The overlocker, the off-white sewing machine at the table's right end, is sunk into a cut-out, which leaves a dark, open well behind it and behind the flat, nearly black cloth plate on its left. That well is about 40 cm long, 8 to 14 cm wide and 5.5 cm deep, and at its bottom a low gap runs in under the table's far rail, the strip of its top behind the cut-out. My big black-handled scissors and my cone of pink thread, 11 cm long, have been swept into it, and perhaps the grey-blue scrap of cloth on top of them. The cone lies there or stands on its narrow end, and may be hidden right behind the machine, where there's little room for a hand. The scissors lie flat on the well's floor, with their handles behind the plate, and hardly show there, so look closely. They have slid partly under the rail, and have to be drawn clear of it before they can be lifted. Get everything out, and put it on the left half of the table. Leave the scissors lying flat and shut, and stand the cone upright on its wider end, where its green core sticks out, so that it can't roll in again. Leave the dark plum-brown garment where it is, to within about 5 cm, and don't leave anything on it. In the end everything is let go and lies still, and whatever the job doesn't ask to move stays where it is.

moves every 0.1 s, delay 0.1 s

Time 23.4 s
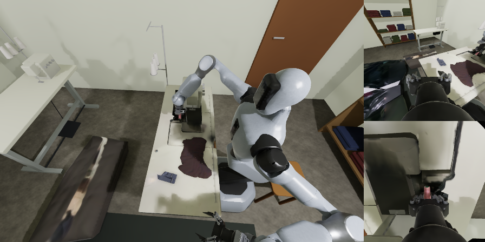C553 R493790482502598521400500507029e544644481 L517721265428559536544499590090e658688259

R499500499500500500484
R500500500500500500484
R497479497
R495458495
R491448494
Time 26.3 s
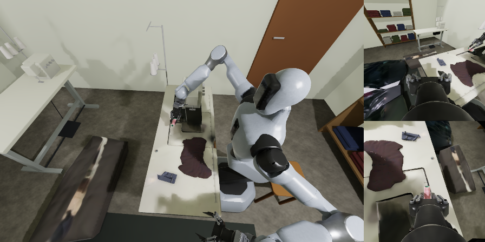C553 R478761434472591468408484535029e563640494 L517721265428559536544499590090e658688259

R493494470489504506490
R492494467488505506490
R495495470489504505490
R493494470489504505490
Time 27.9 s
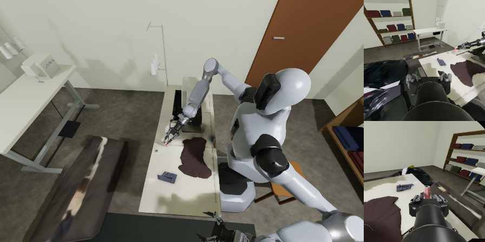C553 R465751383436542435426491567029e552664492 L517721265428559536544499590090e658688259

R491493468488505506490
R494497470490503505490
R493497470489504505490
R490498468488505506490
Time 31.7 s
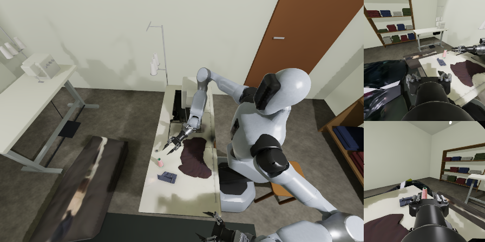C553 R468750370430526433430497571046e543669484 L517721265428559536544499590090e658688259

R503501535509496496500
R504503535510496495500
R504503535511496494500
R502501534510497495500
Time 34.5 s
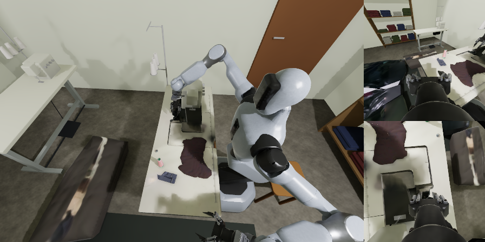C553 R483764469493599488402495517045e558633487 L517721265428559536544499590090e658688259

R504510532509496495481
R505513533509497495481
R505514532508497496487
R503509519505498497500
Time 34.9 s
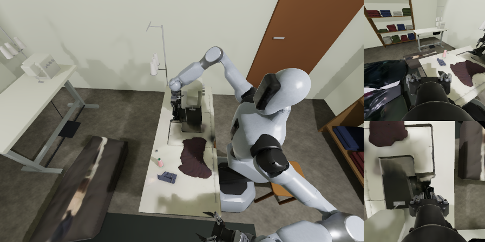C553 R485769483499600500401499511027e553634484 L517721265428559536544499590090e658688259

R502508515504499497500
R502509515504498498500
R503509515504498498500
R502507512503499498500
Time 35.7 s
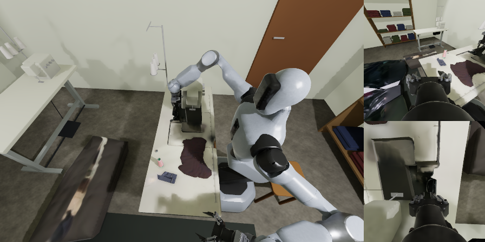C553 R486774492504599510400504507027e548637482 L517721265428559536544499590090e658688259

R501504505501500499500
R501504507
R501502504
hold
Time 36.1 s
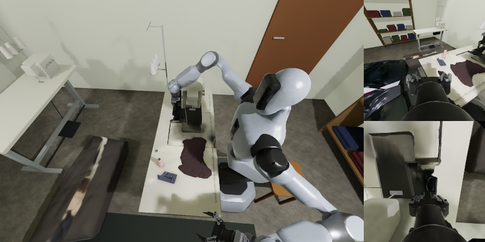C553 R486776494505599511400504507027e547639482 L517721265428559536544499590090e658688259

hold
hold
R499510494501500499500
R498519488
R497521485
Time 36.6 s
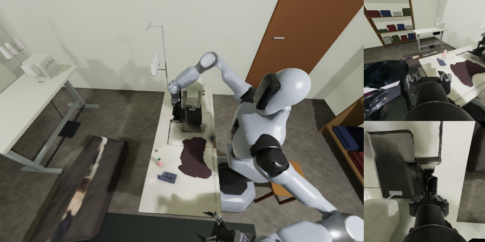C553 R486780492506599512400505507027e546641481 L517721265428559536544499590090e658688259

R498514490
R498512495
R499512497
R500511498
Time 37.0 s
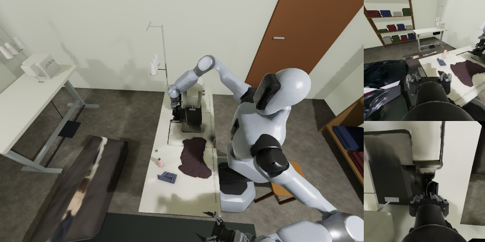C553 R486785490506599512400505507027e543644480 L517721265428559536544499590090e658688259

R499507498
R498506498
R498506499
R499507500
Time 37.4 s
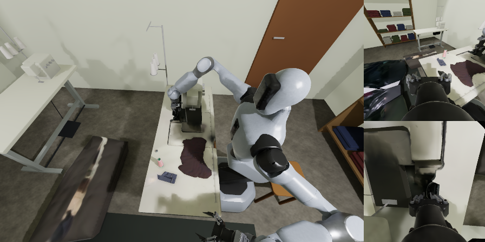C553 R486788490506599512400505507027e541647479 L517721265428559536544499590090e658688259

R499507500
R499506498
R499503498500499500493
R499501498500499500493
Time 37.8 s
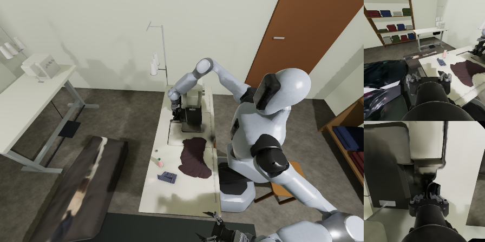C553 R486791490506599512400506507025e541648479 L517721265428559536544499590090e658688259

R499500499500500500486
R499500499500500500487
R499500499500500500489
R500500499500500500492
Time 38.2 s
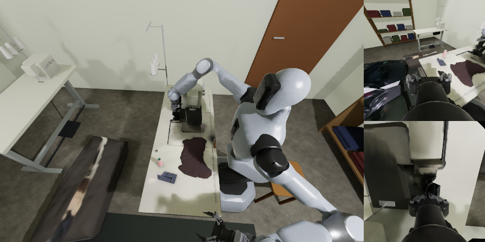C553 R486791490506599512400506506013e540648479 L517721265428559536544499590090e658688259

R500500500500500500495
R500500500500500500495
hold
hold
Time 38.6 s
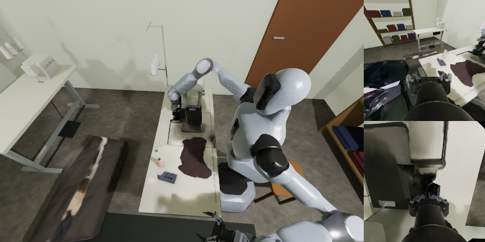C553 R486791490506599512400506506013e541648479 L517721265428559536544499590090e658688259

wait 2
R501500499501500500504
R503499499502500501500
R512499497501499500500
R519499496501497500500
R521500497501497500500
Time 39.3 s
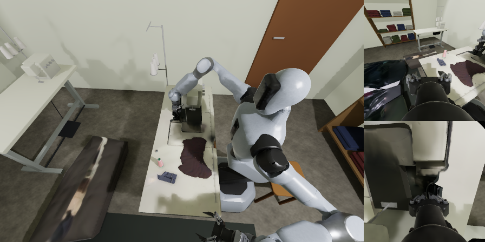C553 R490791488505599514400505504013e542646479 L517721265428559536544499590090e658688259

R518500495
R514499497500498500500
R509499499
R507500500
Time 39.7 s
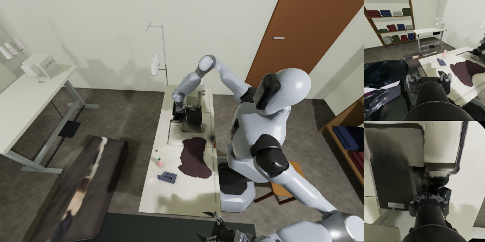C553 R496791486505599514400505501013e544644481 L517721265428559536544499590090e658688259

R506499500
R508499500500499500500
R508500500
R507500500500499500500
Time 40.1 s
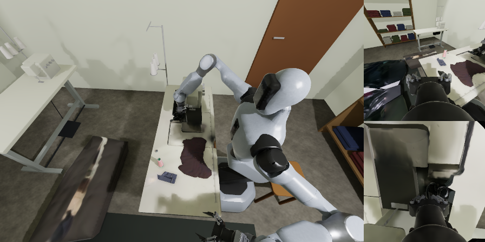C553 R498791486505599514400505500013e546643482 L517721265428559536544499590090e658688259

R507499500
R504499500
R501500501
hold
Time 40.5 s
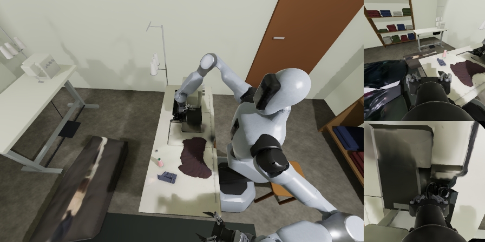C553 R500791485506599514400506499013e546642482 L517721265428559536544499590090e658688259

hold
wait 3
R500492502507499500490
R501484502514499499490
R499473495509499500490
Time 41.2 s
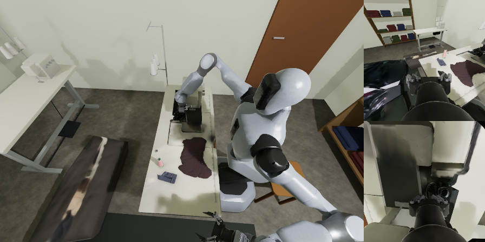C553 R500788487506597524400506500013e546639481 L517721265428559536544499590090e658688259

R499466495
R496458492
R492455484
R490468473
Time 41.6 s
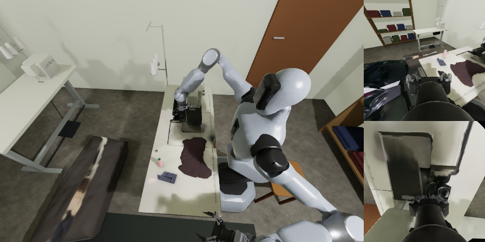C553 R499772483506596526400506500013e547630477 L517721265428559536544499590090e658688259

R490483466
R493491463
R495494478
R497497478499497499490
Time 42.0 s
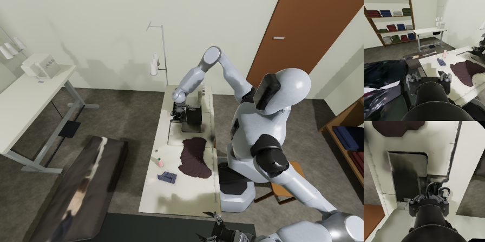C553 R495767471505596526400505499013e546625471 L517721265428559536544499590090e658688259

R498497470499497498490e488493479
R495496461499496499490e486492474
R496497478500496500490
R498499478499496499490
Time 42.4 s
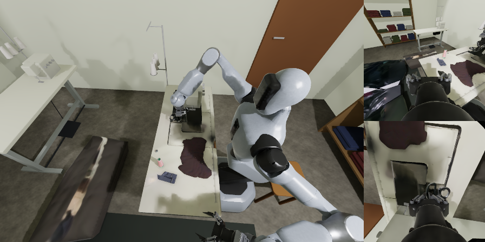C553 R495766460505597525400507495013e542624465 L517721265428559536544499590090e658688259

R498500470498495499490
R497501461498493499490
R499501477499496499490e491496481
R499501477499496499490e492496480
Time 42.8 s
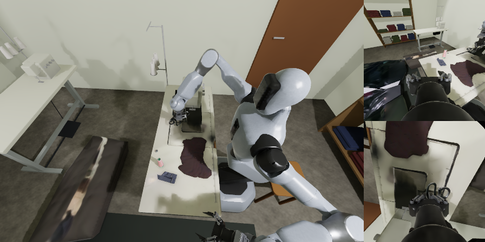C553 R494766448505597523401508488013e539623459 L517721265428559536544499590090e658688259

R497499472499495499490
R496500462498494499490
R499500477499496499490
R499500477499496499490
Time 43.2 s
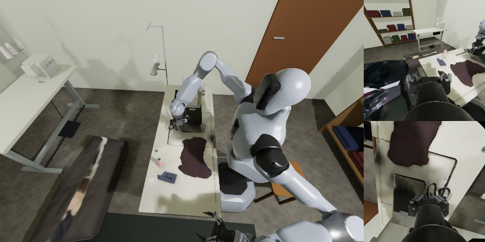C553 R493766437504597522402509481013e535623452 L517721265428559536544499590090e658688259

R498501470498495498490
R497501461498493498490
R498500477499496499490
R499500476499496499490e495506496
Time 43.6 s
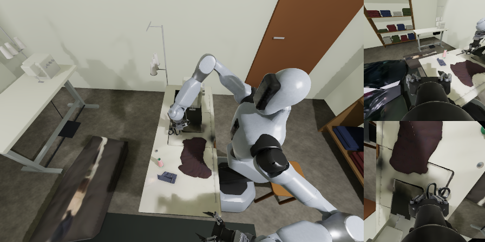C553 R492766426504598521404510473013e532624447 L517721265428559536544499590090e658688259

R498501470498495499490e493509494
R497501460497494499490
R498500477499496499490
R499500476499496499490
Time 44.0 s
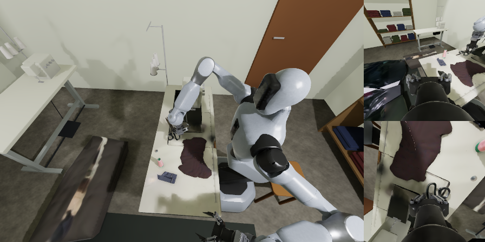C553 R491767415504598519406511467013e530627443 L517721265428559536544499590090e658688259

R498500470498495499490e492511493
R498500460498493498490e490514492
R498501476499496499490
R498503476498497500490
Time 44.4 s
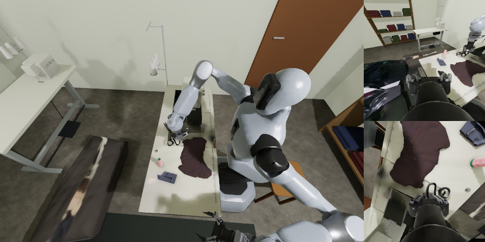C553 R491767403505598518409512460013e527631439 L517721265428559536544499590090e658688259

R497505471499496499490
R498505465498495499490
R499511468499497499490e489523492
R499515474e488528495
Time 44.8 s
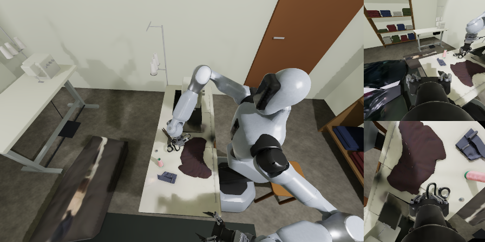C553 R489769392504598518411512455013e524635434 L517721265428559536544499590090e658688259

R502514479
R499511485
R497512488
R498511490e495517500
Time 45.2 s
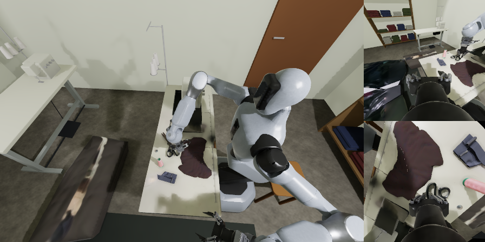C553 R490775385505598517412513455013e521643432 L517721265428559536544499590090e658688259

R495505493e496515504
R495502494
R493500495
R496500497
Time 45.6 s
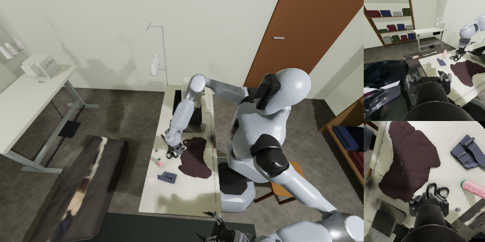C553 R487777384505598517411512455013e519647431 L517721265428559536544499590090e658688259

R496500497e498508504
R495500496e498511505
R494500495
R494500496
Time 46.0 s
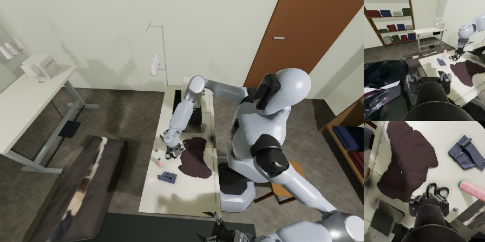C553 R485777382505598517412512455013e519650432 L517721265428559536544499590090e658688259

R497500498
hold
hold
hold
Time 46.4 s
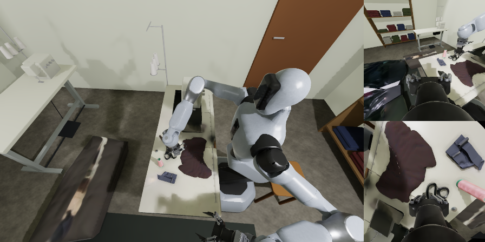C553 R484777382505598517411512455013e519650431 L517721265428559536544499590090e658688259

R500500499500500500514
R500500499500500500513
R500500499500500500510
hold
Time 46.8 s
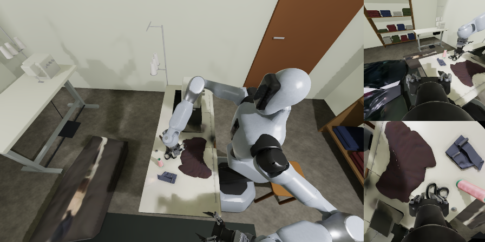C553 R484777382505598517411512455024e518650431 L517721265428559536544499590090e658688259

hold
hold
hold
R501479502500500500536
R501459505500500500536
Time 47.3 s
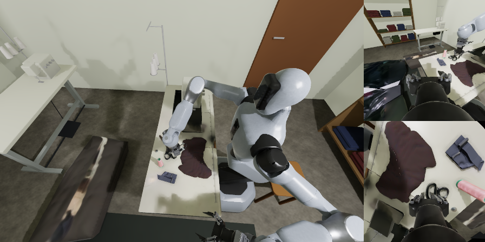C553 R485774382506598517412513455035e520647433 L517721265428559536544499590090e658688259

R499451515499500501525
R503456526499500501507
R506458531
R507458530
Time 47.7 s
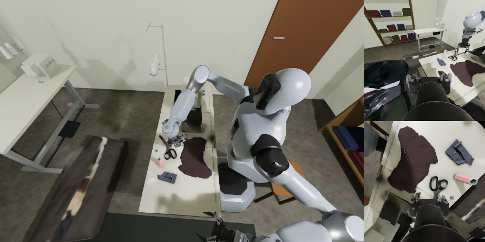C553 R485755391505599517411512455059e525636440 L517721265428559536544499590090e658688259

R504475518
R501493506
R502501501
hold
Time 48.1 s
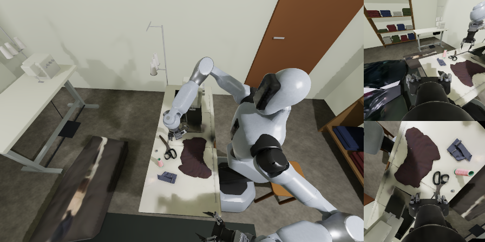C553 R486749395504599516411511455059e528631446 L517721265428559536544499590090e658688259

hold
hold
hold
hold
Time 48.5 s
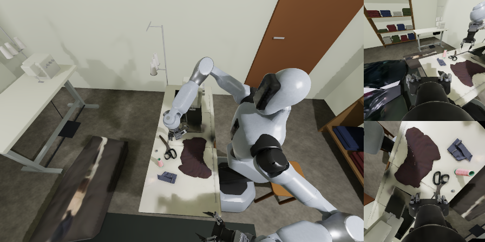C553 R486749396504599517411511455059e528631446 L517721265428559536544499590090e658688259

hold
hold
hold
hold
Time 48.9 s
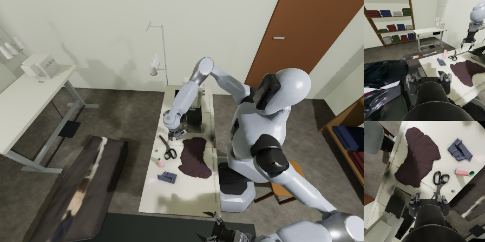C553 R486749396504599517411512455059e528631446 L517721265428559536544499590090e658688259

hold
hold
hold
hold
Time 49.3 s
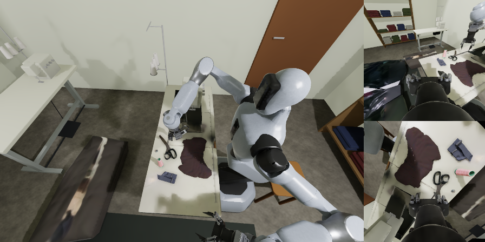C553 R486749396505599516411512455059e528631446 L517721265428559536544499590090e658688259

done
